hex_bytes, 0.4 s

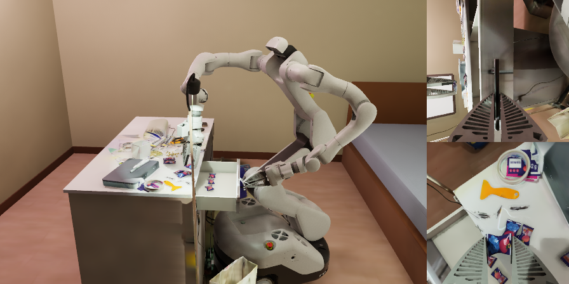R -113 725 1668, -11 98 -14, -76 1 65, 50. L 162 834 1684, -93 37 7, 37 93 -3, 9. Camera 896, 0 34 94, 100 0 0

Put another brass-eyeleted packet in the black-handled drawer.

7215CB8007E677987D994800800800800800800F40
